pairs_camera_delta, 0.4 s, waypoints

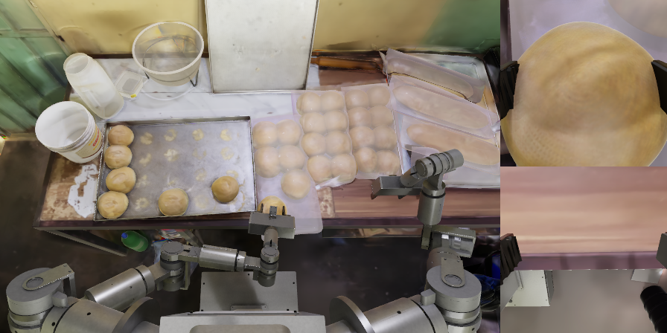R 518 112 1246, 2 36 93, 100 -1 -1, 96. L 90 167 1311, 9 -37 92, 99 11 -5, 79. Camera 1317, 0 -38 -92

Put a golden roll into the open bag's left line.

L: position x=-3 y=+25 z=-12 rotation rx=+0.4 ry=+0.6 rz=+1.1 grip=+8
